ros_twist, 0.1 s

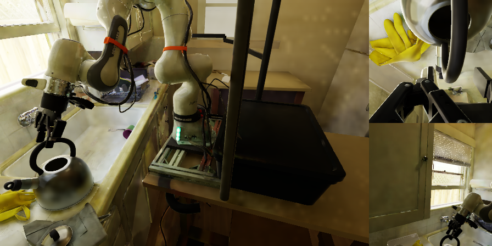R 346 426 227, 12 51 -85, -97 24 1, 53. Camera -247 763 600, 27 -82 -51, -95 -31 0

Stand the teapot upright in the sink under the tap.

twist: {linear: {x: -0.003, y: 0.001, z: 0.003}, angular: {x: 0.00, y: 0.00, z: 0.00}}
gripper: {position: 0.039}
